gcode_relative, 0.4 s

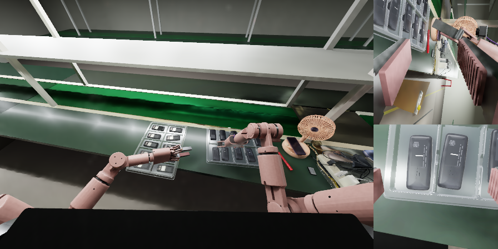R 511 -232 162, 42 1 -91, 0 -100 -1, 81. L 441 2 217, 35 -90 -25, 9 -23 97, 40. Base. Camera 63 -2 809, 70 2 -71, 2 -100 -1

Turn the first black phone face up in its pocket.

T1 G91 G1 X0.0 Y-0.1 Z-28.2
T2 G91 G1 X0.1 Y0.0 Z-27.9 A0.0 B0.0 C0.0 S40.0
